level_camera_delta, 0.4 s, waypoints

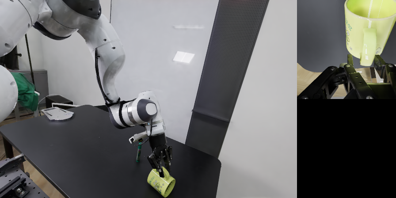R 130 460 493, 34 86 -37, 71 3 71, 41. Camera 573, 4 29 96, 99 -13 0

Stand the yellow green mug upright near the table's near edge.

R518505510497497493501
